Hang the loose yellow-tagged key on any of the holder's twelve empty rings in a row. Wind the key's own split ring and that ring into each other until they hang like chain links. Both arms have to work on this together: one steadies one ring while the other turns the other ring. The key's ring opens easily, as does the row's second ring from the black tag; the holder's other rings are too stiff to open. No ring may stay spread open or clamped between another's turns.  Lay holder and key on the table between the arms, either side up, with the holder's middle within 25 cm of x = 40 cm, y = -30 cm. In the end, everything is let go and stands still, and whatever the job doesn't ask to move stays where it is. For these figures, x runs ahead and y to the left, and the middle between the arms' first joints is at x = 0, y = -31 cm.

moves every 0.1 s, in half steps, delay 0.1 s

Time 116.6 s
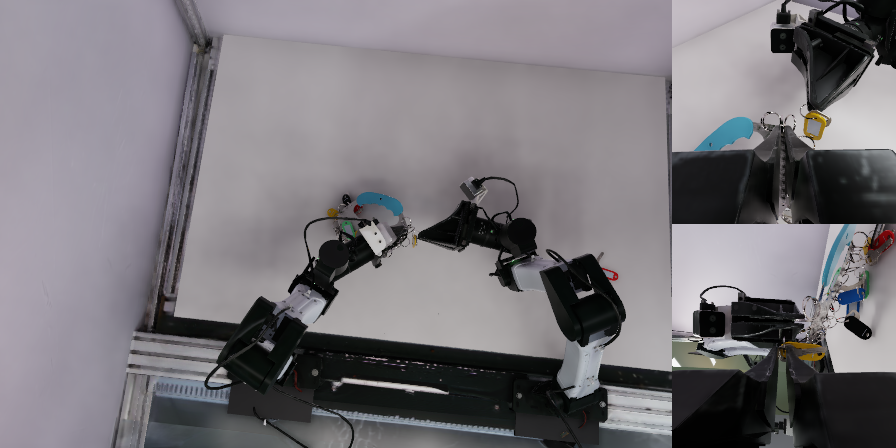C577 R541808321404496527497600505003 L534810323585510552553500415001

R491506507
R491504509
R491502513
R491504513
R493502511
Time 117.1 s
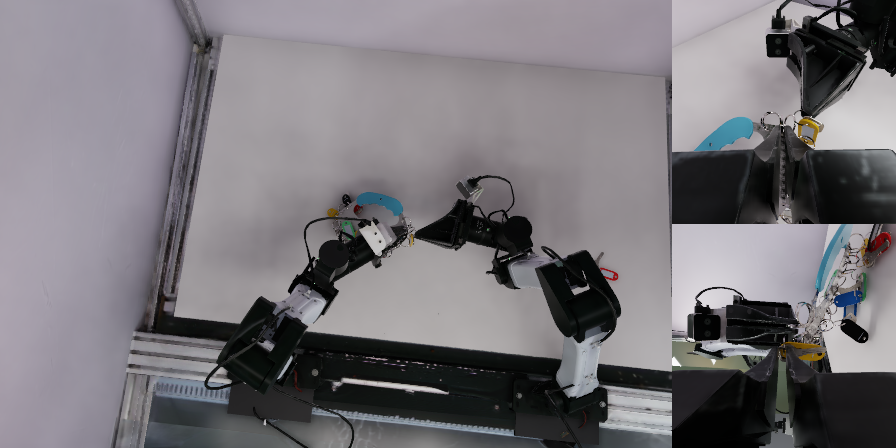C577 R540809322403496526497600506003 L534810323585510552553500415001

R495502507
R496502504
R496502504
R497502506
R496502504
R498502504
R498504504
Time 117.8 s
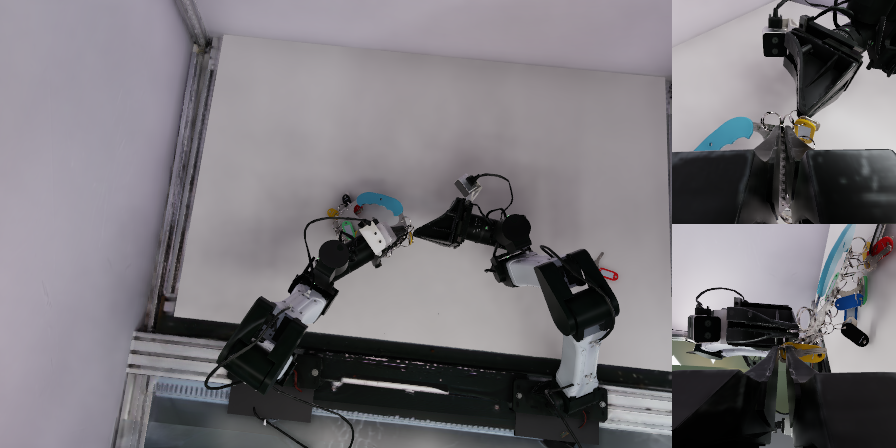C577 R539809323403495526497600506003 L534810323585510552553500415001

R500504504
R500504504
hold
hold
hold
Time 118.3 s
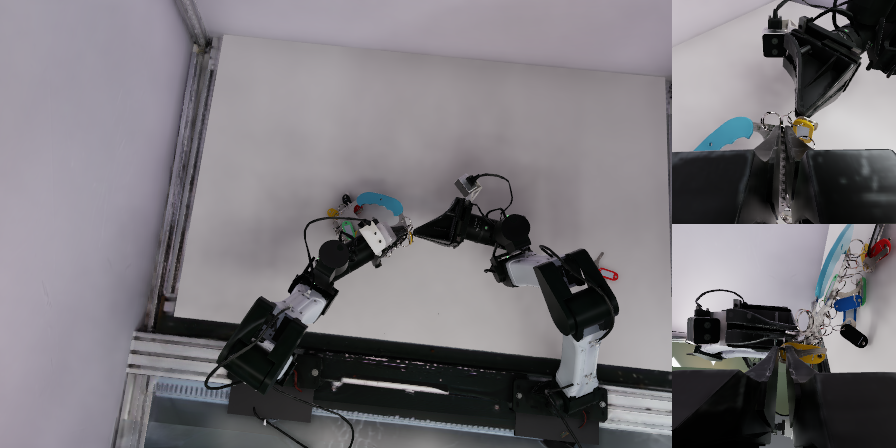C577 R539809323404495526497600506003 L534810323585510552553500415001

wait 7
L502498500
hold
L502498500
L504496498
L504496498
L504496498
L502496500
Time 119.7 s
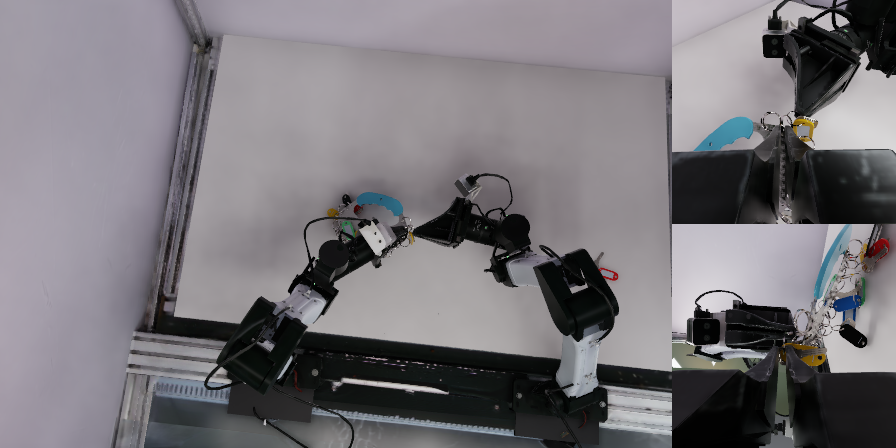C577 R539809323404496527497600505003 L534810323585510552553499415001

L502496500
L502496500
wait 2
L502496502
hold
L502496500
L502496500
hold
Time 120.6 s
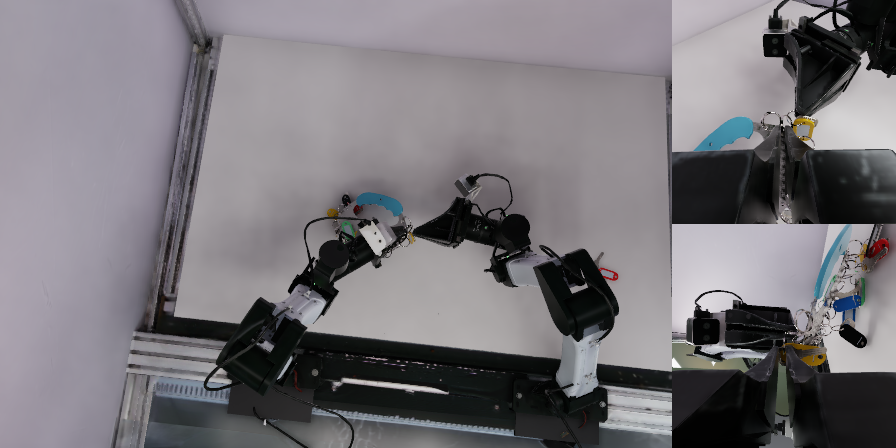C577 R539809323404496527497600506003 L534810323584510553553499415001

hold
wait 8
L502496500
L502496500
L502496500
L502496500
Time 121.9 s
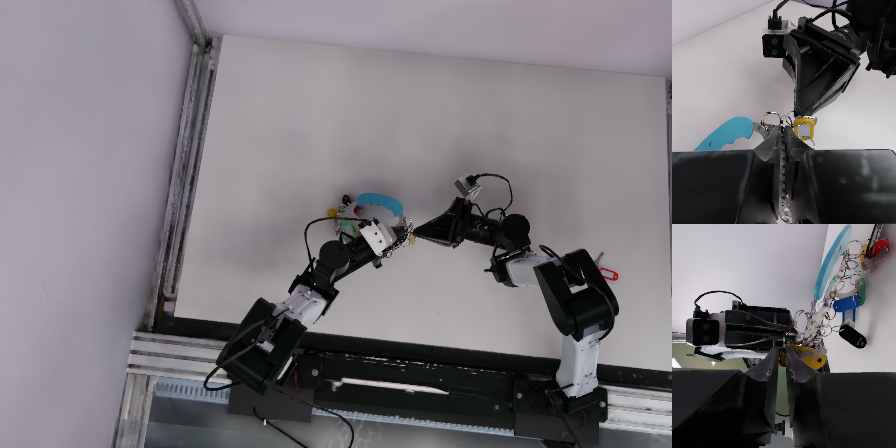C577 R539809323404496527497600506003 L535810322584510553553499415001

L500496500
L500496500
hold
hold
hold
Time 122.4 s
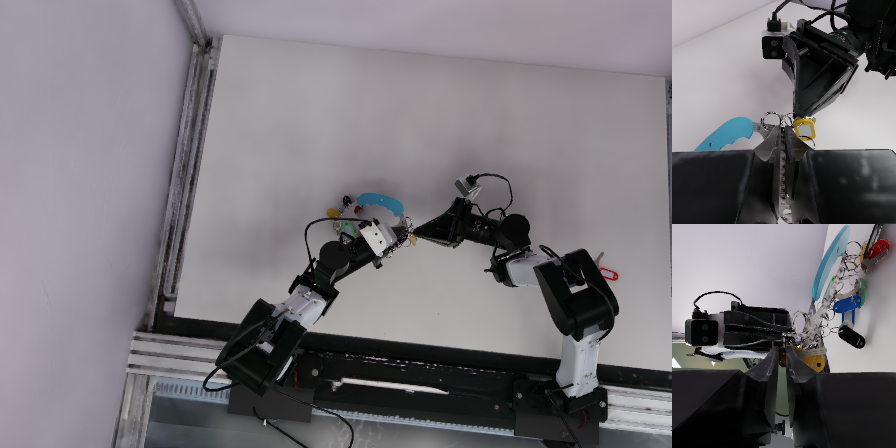C577 R539809323404496527497600506003 L535809322584510553553500415001

hold
hold
hold
R500498500498500500498
hold
R502498502494500501498
R502498502494500501498
R502498502492500503498
R500498500492500503498
R500498500492500503498
R500498500494500501498
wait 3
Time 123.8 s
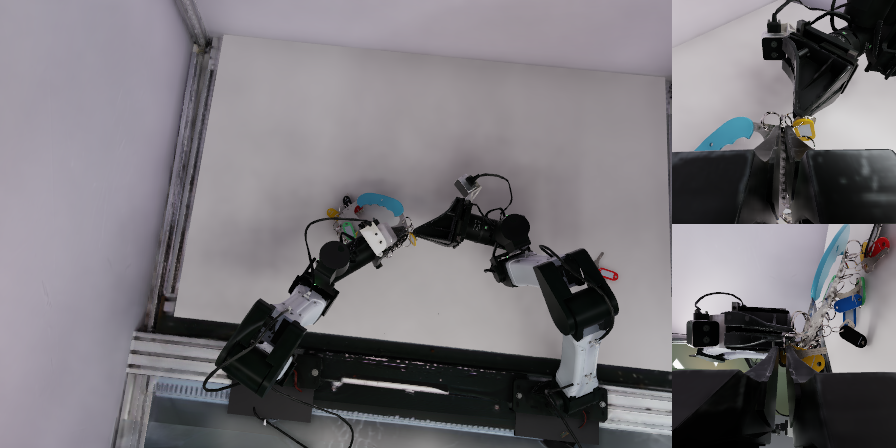C577 R539809323404496527497600504003 L535809322584510553553500415001

R500498500494500501498
R502498500
R502496500494500503498
R502496502
R502496500
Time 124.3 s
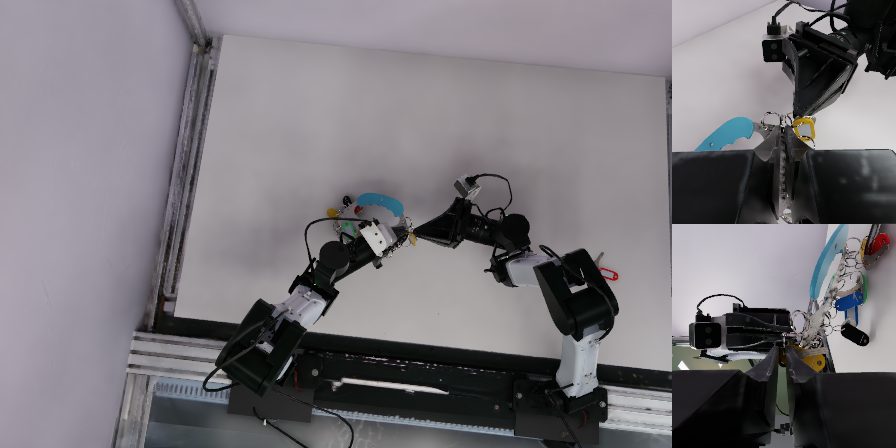C577 R539809323404496527496600500003 L535809322584510553553500415001

R502496500
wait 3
R502498502500500500498
hold
R502498502
R502496504
R502496504 L502500500
R502496504
R502498504
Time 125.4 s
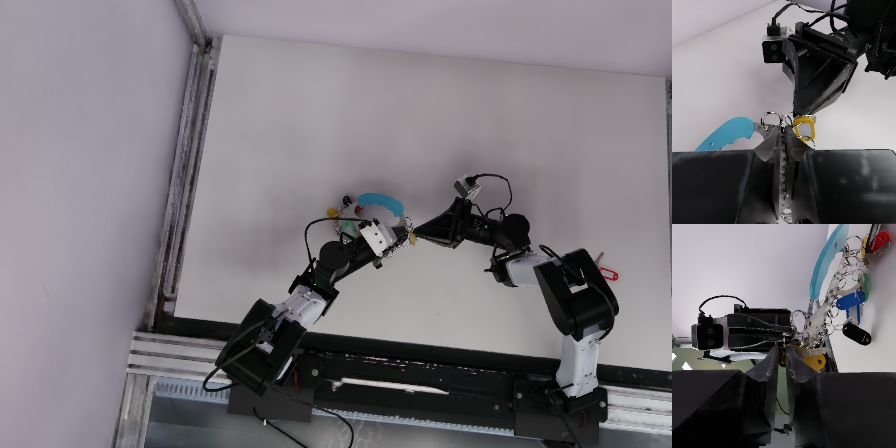C577 R539809324404496527496600499003 L535809322584510553553500415001

R502498502
hold
hold
hold
L502500498
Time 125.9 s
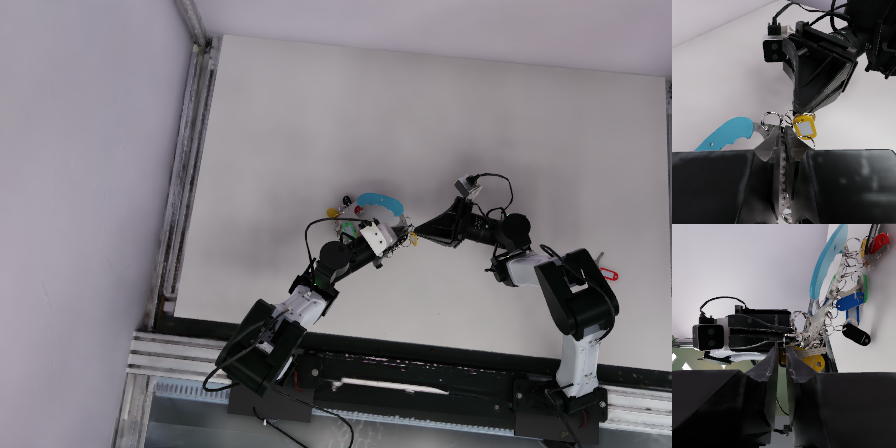C577 R539809324404496527496600499003 L535809322584510553553500415001

L504500498
L504500496
L504500496500502500499
L504500496
L506500495
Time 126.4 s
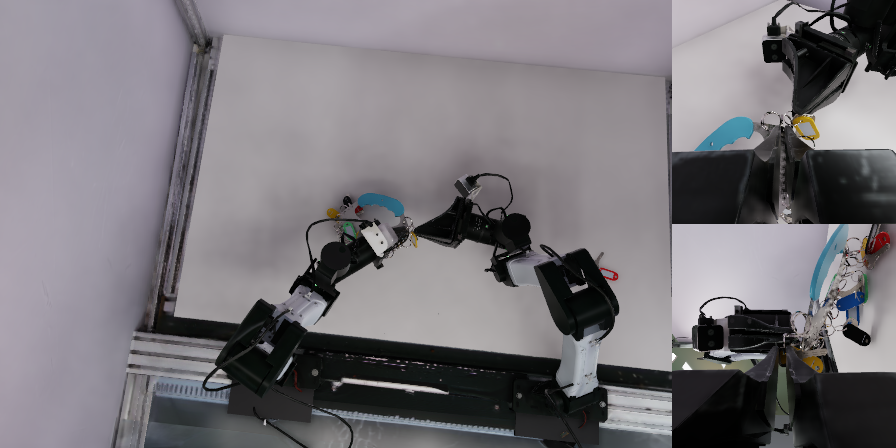C577 R539809324404496527496600499003 L535809322584510553554500416001

L505500493500504498499
L507500493
L505500493
L505500493
L505500493
L505500493
L505500493
L505500493
L504500496
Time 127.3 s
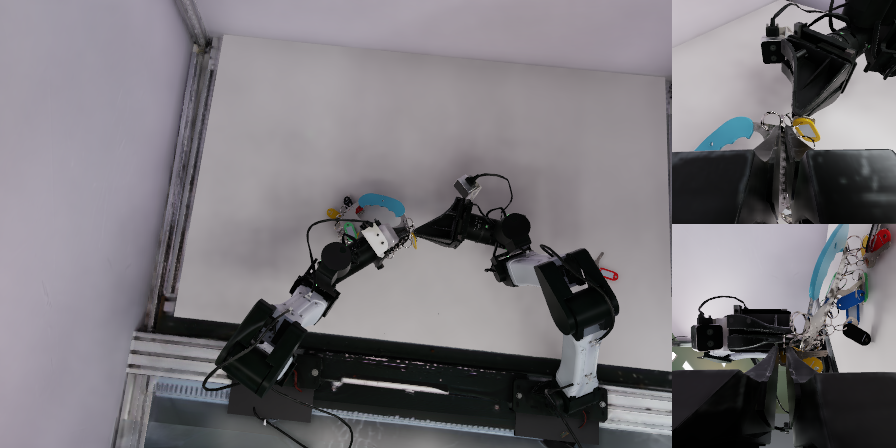C577 R539809323403496526496600498003 L535809322584510553553500415001

R500498504 L504500496
R500498504 L502502496
R498496502 L502502496
L502502496
L502502496
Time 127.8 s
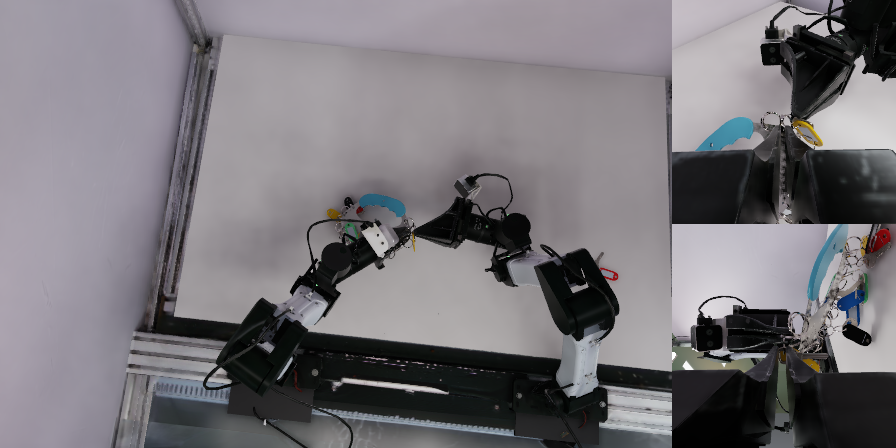C577 R540809323403496526496600498003 L536809322584509553553500415001

L502502496
L502504496
L502504496
L502504496
L502504496
L500504496
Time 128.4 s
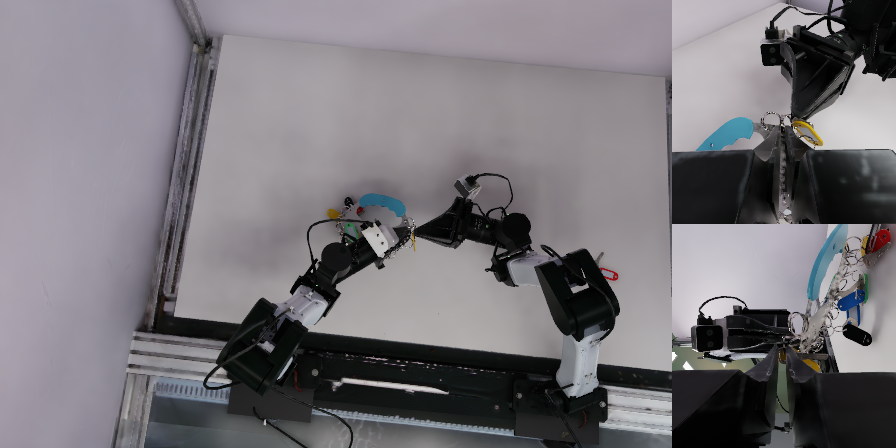C577 R540809323403497526496600498003 L536809322584508553553500415001

L500504496
L500504496
L502504496
L502504496
L500504496
L500504496
L502504496
L500504496
L500504496
L500504498
L498504500
L496504502
L494504503
L494504505498498502499
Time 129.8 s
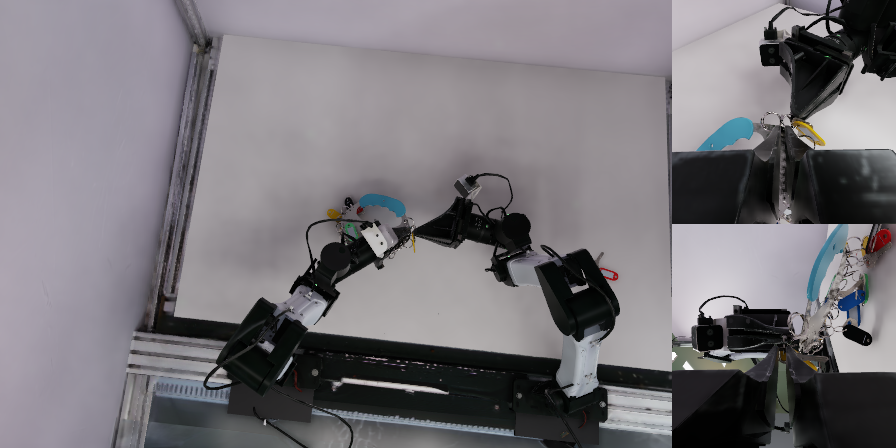C577 R539809323403497526496600498003 L536809322585508552552500415001

L493504507
L493504507
L493504507
L495504507
L495504507
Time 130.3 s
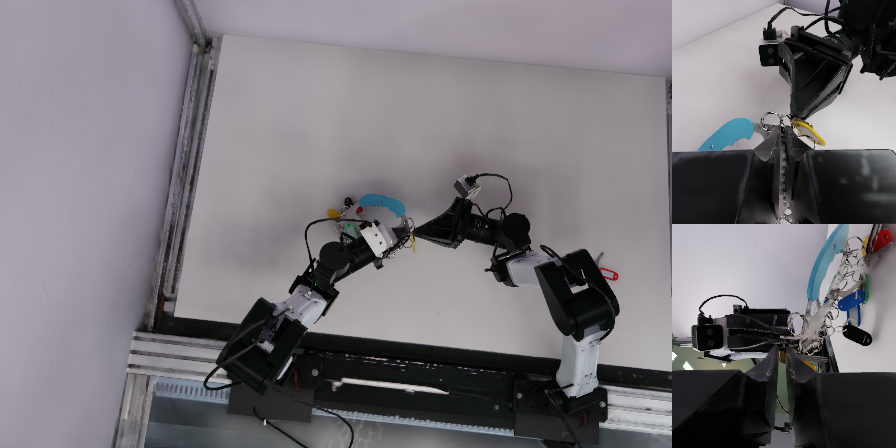C577 R539809323403497526496600498003 L535809322585508551552500414001

L495504507
L495504507
L495504507
L495504507
L495504507
L495504507
L497504506
L496504504
L496504504
L496502504
L498502504
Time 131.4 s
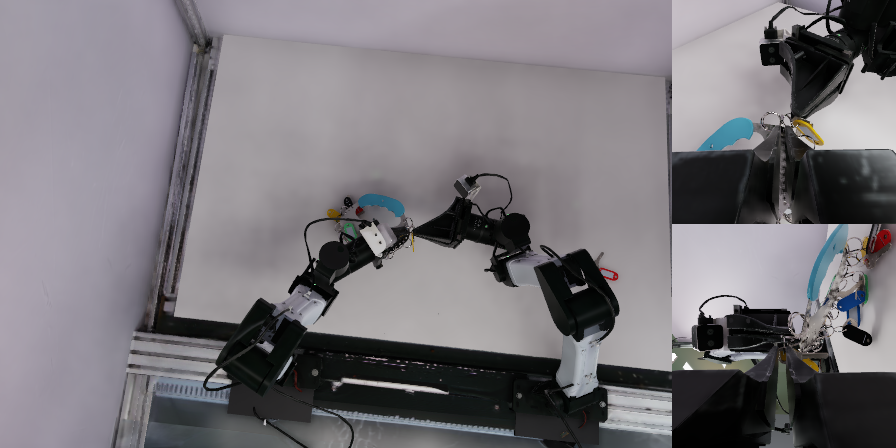C577 R539809323404497526496600498003 L535809322585508552552499415001

L498502504
L498502504
L498502504
L500502504
hold
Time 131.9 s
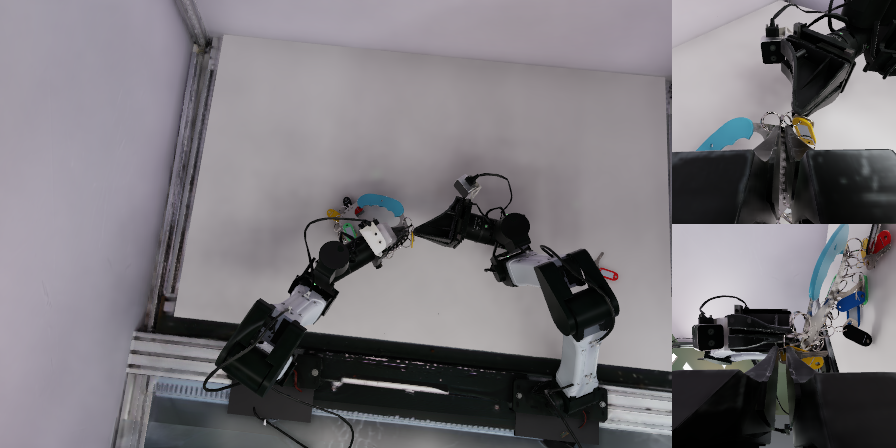C577 R539809324404496527496600498003 L535809322585510552553499415001

R502502496 L502496502
R502510484496494498498 L502492502
R500516480494492499498 L502492504
R500516480494492499498 L502494504
R500516480494492499498 L500492504
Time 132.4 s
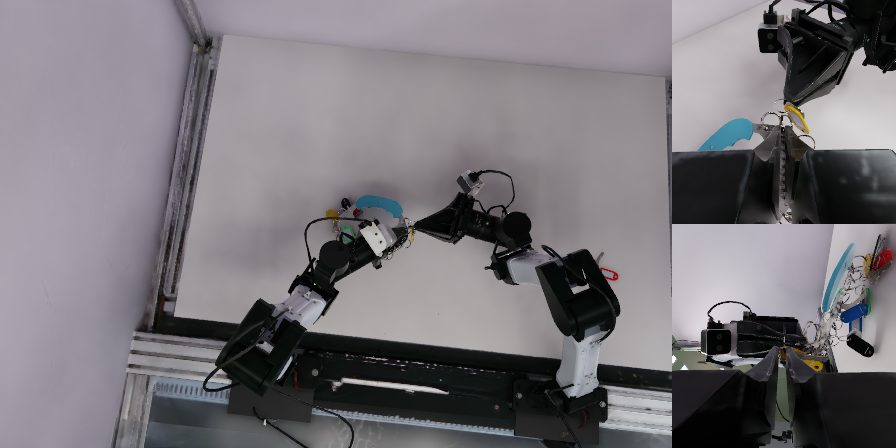C577 R539807326405494530494600501003 L535810322585511552552499415001

R500518482494494499498 L500492504
R501518486494494497498 L500494504
R499514492494496499498 L500494504
R498510496 L500494504
R498510498 L500494504
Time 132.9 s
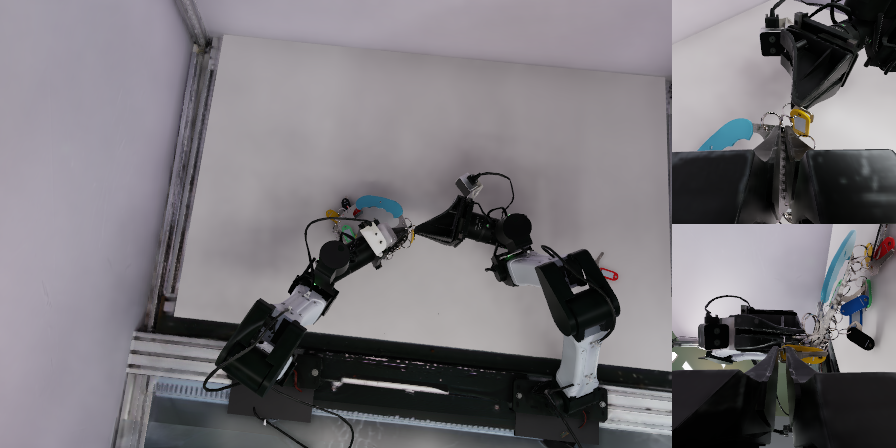C577 R540807324404495527495600500003 L535810322585511552552499415001

R498510500 L500494504
R498510500 L500494502
R498510500 L500494502
R500510500 L500494502
R498510500 L500494502
R500508500 L500494502
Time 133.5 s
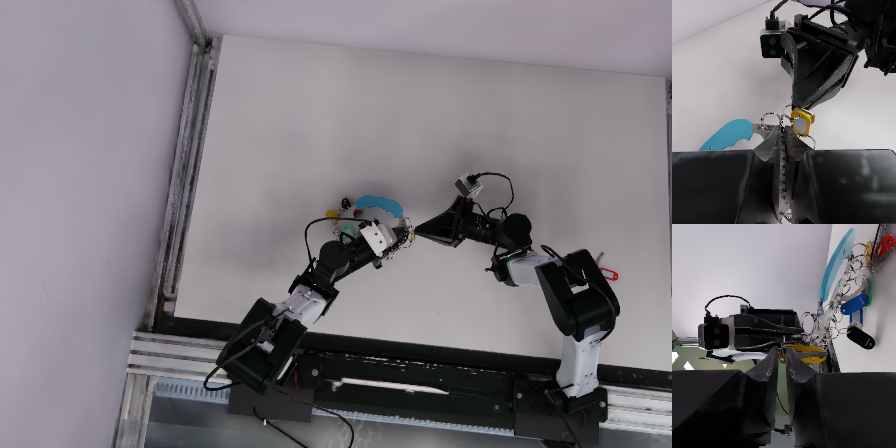C577 R540808324404495527495600499003 L535810322585510552552499415001

R500504500 L500494502
L500494502
L500496502
L500496502
R504496496 L500492502
R505492491 L500488500504500498499
R507480487500498500498 L502478500505502493499
R507466489502496502498 L502468498507504491499
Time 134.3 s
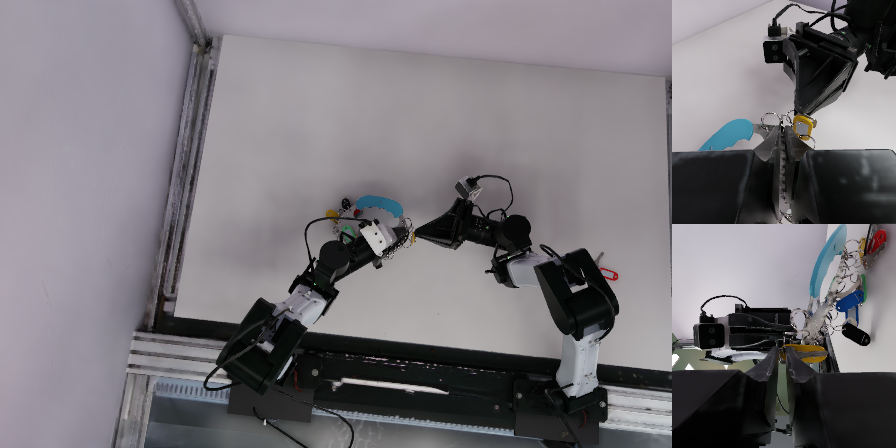C577 R540810323404497527496600496003 L535810322585510552553498415001

R507446491504494504498 L502456498509506487499
R509432491507492505498 L504444496512510485499
R509424491507490505498 L505430493514512480499
R509420493505490506498 L504420496518514478499
R510420495503490506498 L502412496520514478499
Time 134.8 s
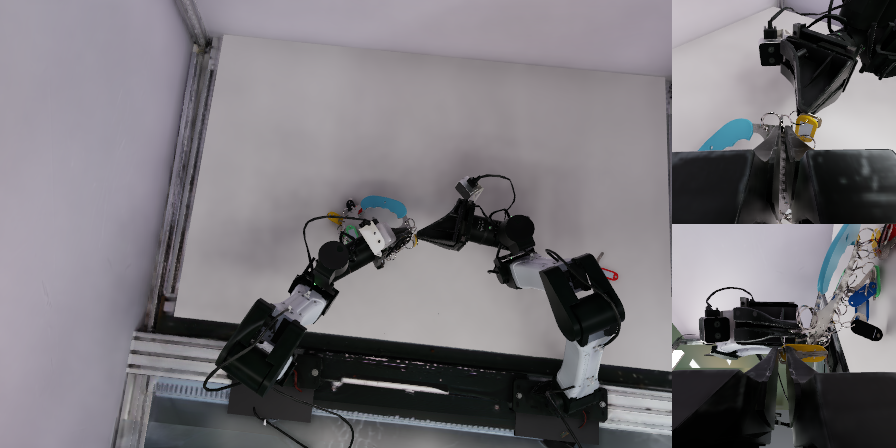C577 R540805321403496524494600495003 L536806321587506549550496413001

R508420497503488506498 L500412496522514478499
R508418501505488506498 L501414494520514478499
R506416503507490505498 L501418492520514478499
R505420506507492505498 L499424492518512480499
R505424506507492505498 L499428492518510482499
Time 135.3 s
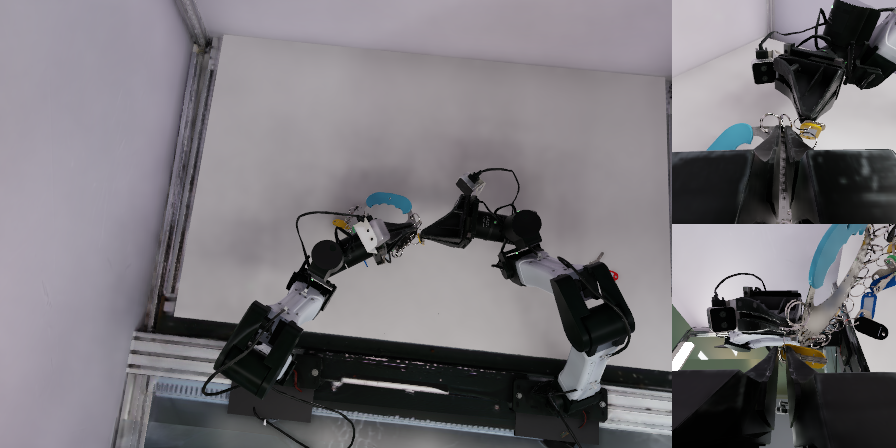C577 R541796320402494518493599493003 L537796321590493544543495410001

R503434508507494505498 L497440494517508486499
R503442508507496505498 L496448496515506488499
R503450508506498503498 L494456499513504491499
R503454506508498503498 L494462499513502493499
R503456506510498503498 L494464501514502495499
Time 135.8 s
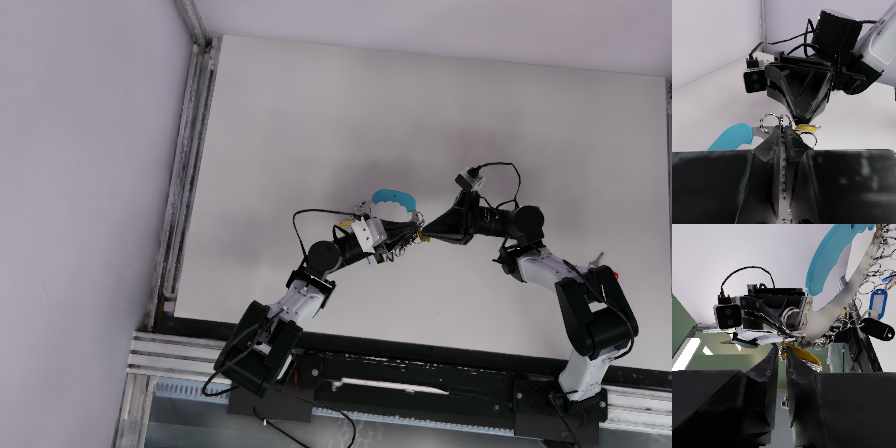C577 R541792320401493514492599491003 L538791320591487540539494408001

R505458506510500503498 L494466501514500495499
R505460508510500503498 L494468501514500495499
R505460508510500503498 L494468501512500495499
R505464506508500503498 L494470501512500495499
R502474504506500501498 L496478500508500497499
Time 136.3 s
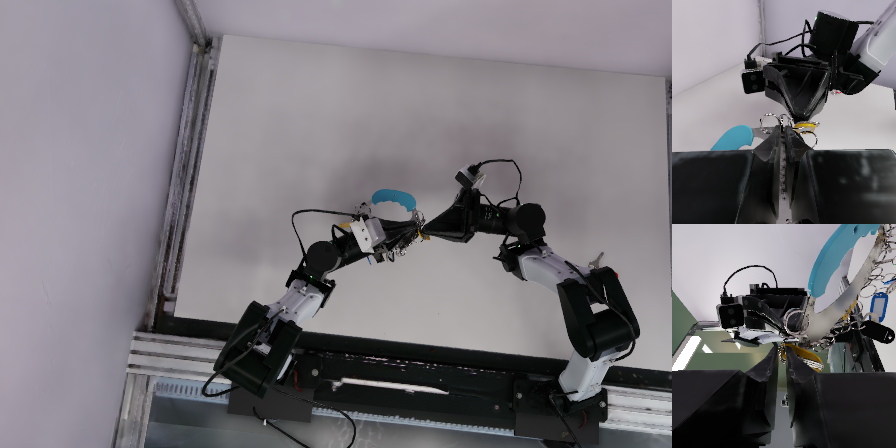C577 R541789321401492514491599493003 L537789320591485539539497408001

R502488500 L498492500
hold
R500506502 L500508502
R500508500 L500508502
R500506502 L498508502
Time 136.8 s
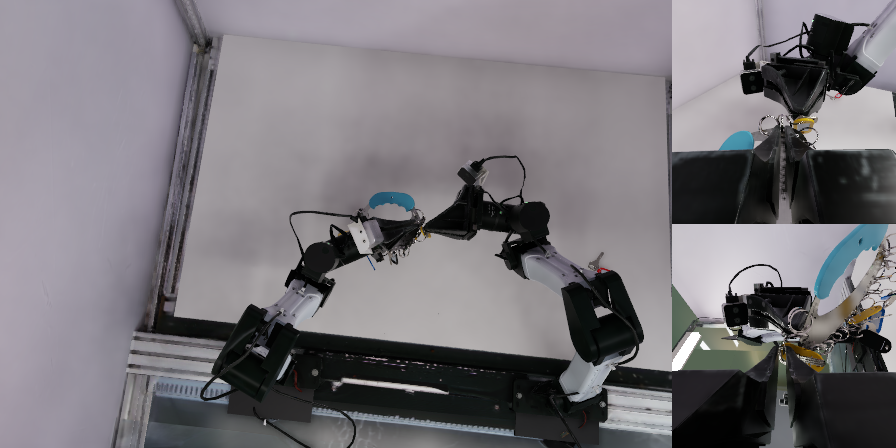C577 R541786321401491513490599495003 L537786320591482537538499407001

R500506502 L498508502
R500506502 L500508502
R500506502 L500508502
R500506502 L498506502
R500506502 L498506502
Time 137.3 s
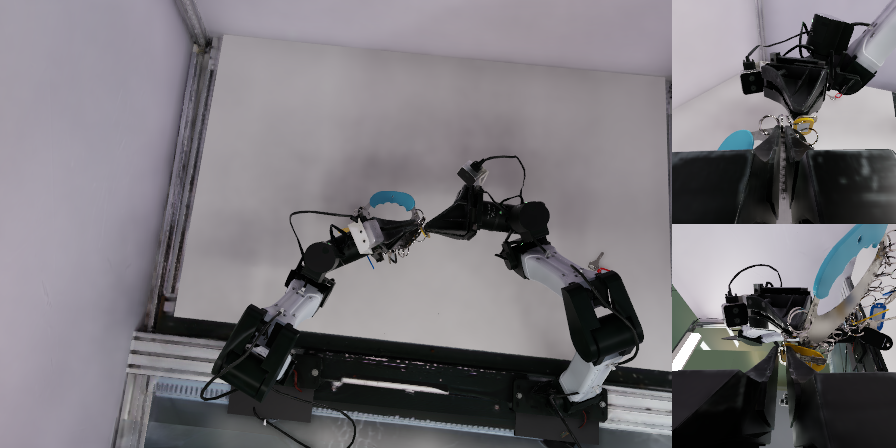C577 R541786321401491513490599495003 L537786320591482537538499407001

R500504500 L500506502
R500504500 L500506502
R500504500 L500506502
R500504500 L500504502
R498504500 L500504502
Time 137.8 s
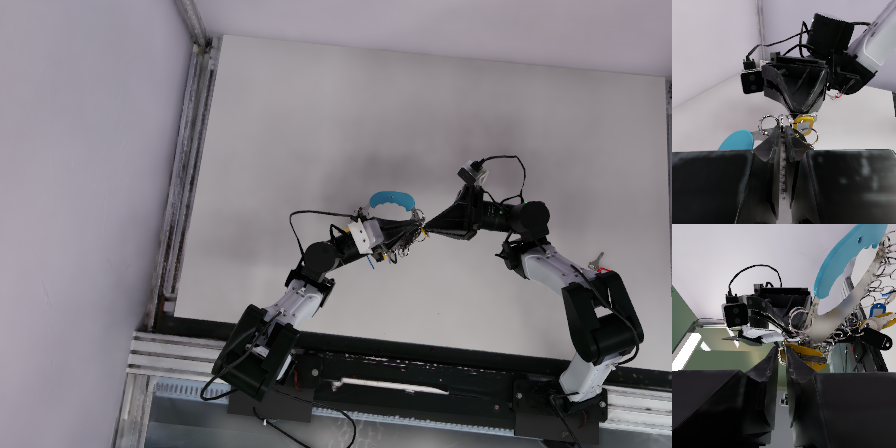C577 R541786321401491513491599495003 L537786320591482538538499408001

R498504500 L500504500
R498504500
hold
R498504498
R498504500
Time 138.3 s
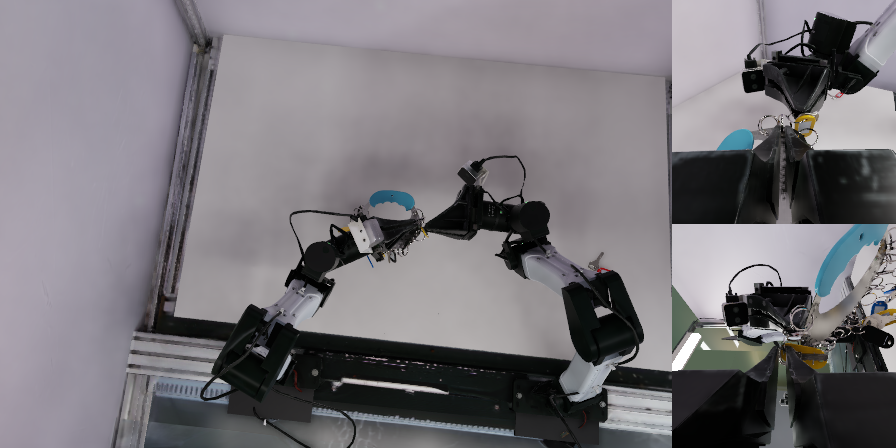C577 R541786321401491513491599495003 L537787320591483538539498408001

hold
hold
hold
hold
hold
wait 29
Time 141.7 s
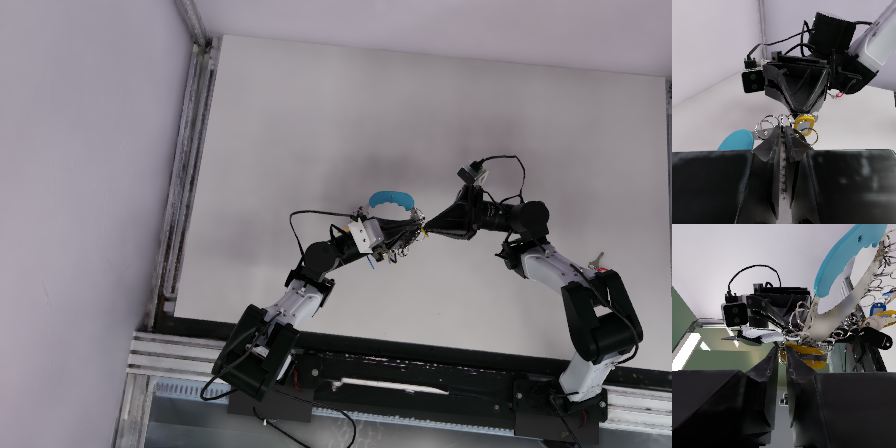C577 R541787321401491513491599495003 L537787320591483538539499408001

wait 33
R502500500
R502498500496500500498
R502498500494500503498
R502498500492500503498
R502496500490500503498 L502500498
R504498502490500503498
R504498502492500501498
hold
hold
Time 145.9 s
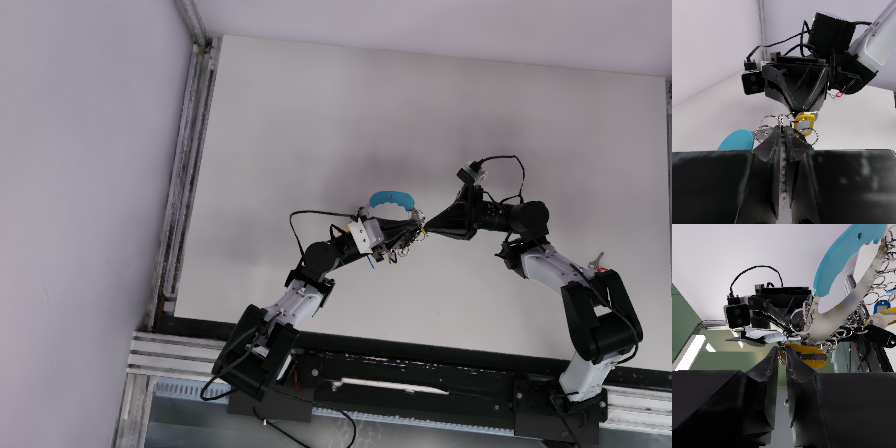C577 R541786321401491513490599491003 L537787320591483538539499408001

hold
hold
hold
hold
hold
hold
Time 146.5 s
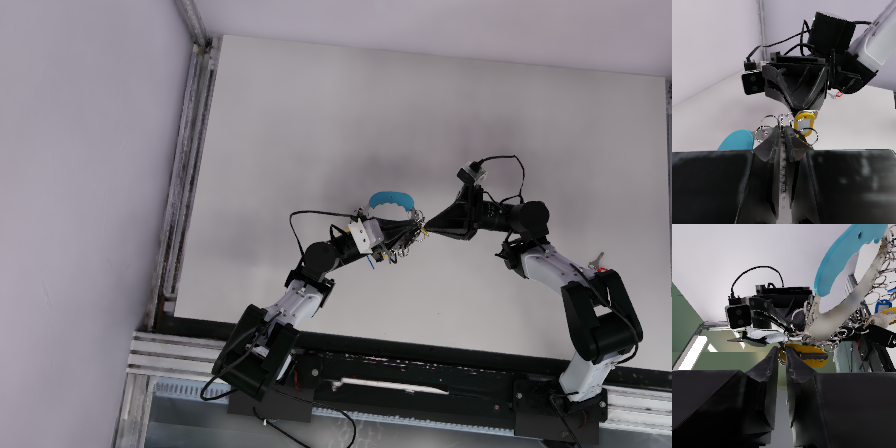C577 R542786321401491513490599490003 L537787320591483538539499408001

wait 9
L502500500
R500498498498500502498 L502500498
L504500498
L504502498500502500499
R502498500498502502498 L504502498
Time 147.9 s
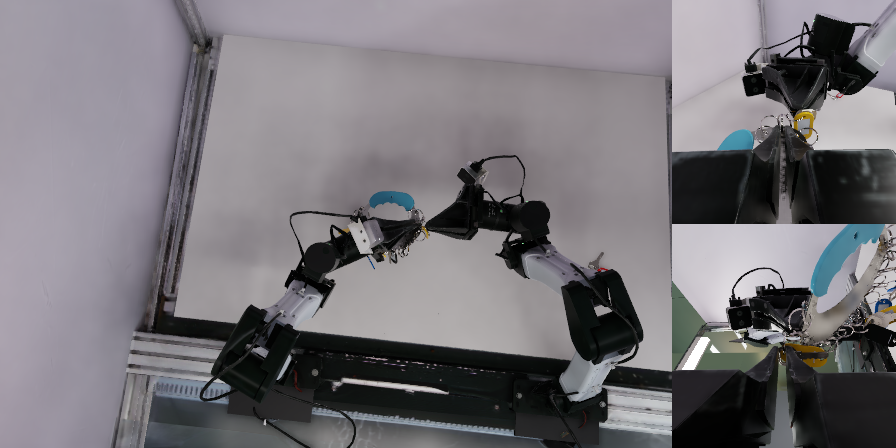C577 R542786321401491513490599488003 L537787320591482539539499408001

L502502498
L502502498
L502502498
hold
hold
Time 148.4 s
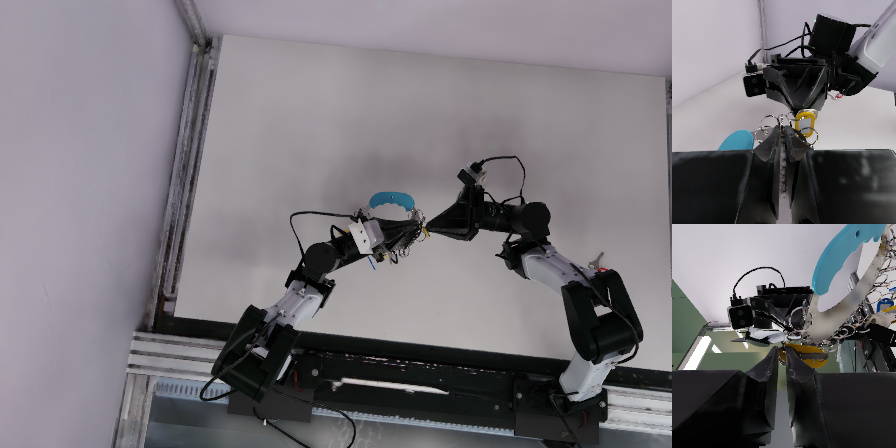C577 R542786321401491513489599488003 L537787320591482539539499408001

L502504498
hold
hold
hold
hold
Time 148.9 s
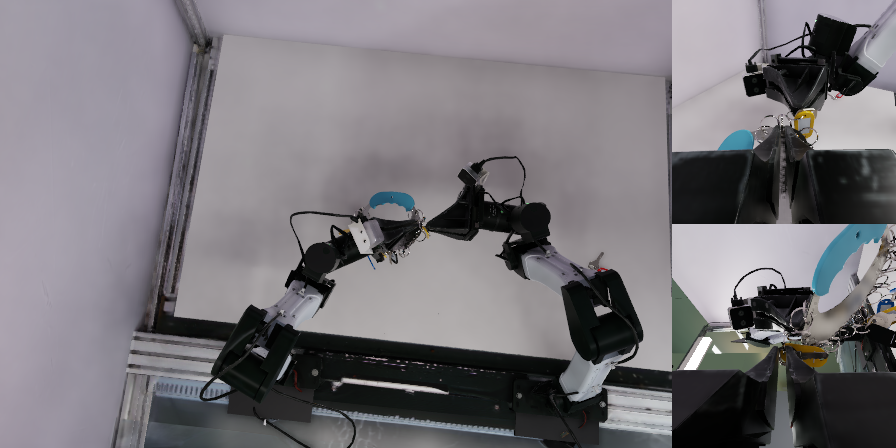C577 R542786321401491514489599488003 L537787320591482539539499408001

hold
hold
hold
hold
hold
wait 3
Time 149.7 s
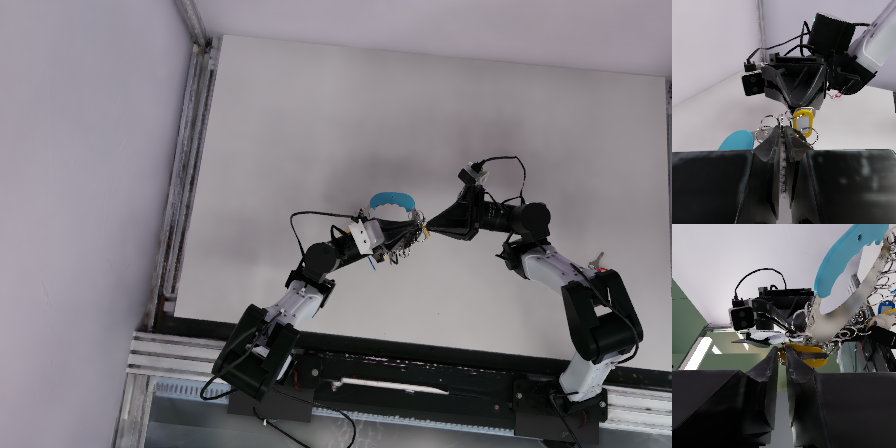C577 R542786321401491514489599488003 L538787320591483538538499408001

hold
L500498500
hold
L502498500
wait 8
L500496502
hold
L500496502
L500494502
L500492502
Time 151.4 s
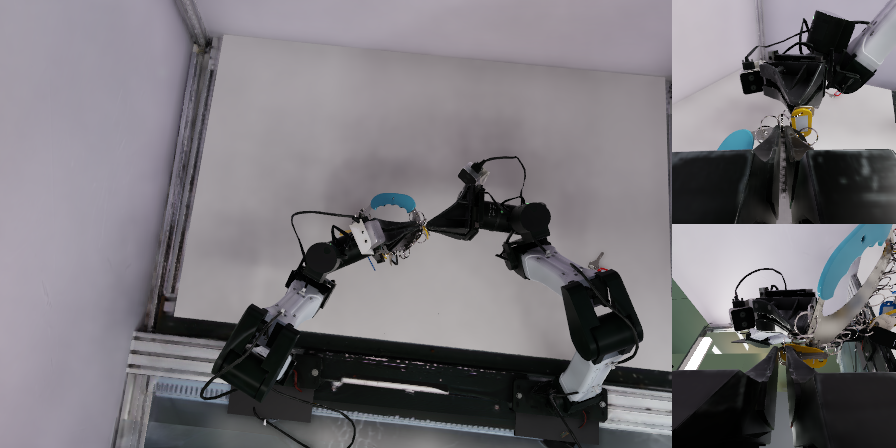C577 R542786321401491514489599488003 L538788319591484538538498408001

L500490500
L500490500
L500490500
L500494502
L500496502
